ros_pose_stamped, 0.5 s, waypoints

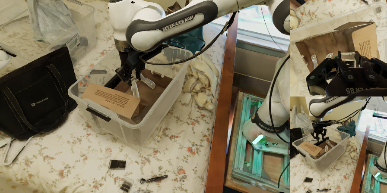R 577 120 333, -10 2 -99, 44 90 -3, 44. Camera 282 707 994, 25 -60 -76, -93 -38 -1
pose: {position: {x: 0.5770, y: 0.1199, z: 0.3331}, orientation: {x: -0.224, y: -0.973, z: 0.002, w: 0.050}}
gripper: {position: 0.0436}

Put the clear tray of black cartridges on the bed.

pose: {position: {x: 0.5695, y: 0.3091, z: 0.3414}, orientation: {x: -0.159, y: -0.985, z: 0.019, w: 0.058}}
gripper: {position: 0.0036}
